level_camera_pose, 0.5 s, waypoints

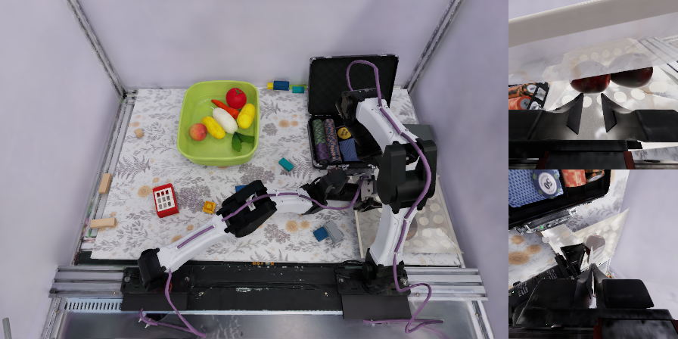R 357 806 492, 57 82 -5, 82 -57 -4, 2. L 383 909 425, 99 4 -10, -10 16 -98, 39. Camera 950, -2 86 51, 100 2 0
R589701373557582495582443496002 L596727356599504490490516402039

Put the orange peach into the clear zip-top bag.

R589702373557582494582443497000 L585727353594510468466516407050
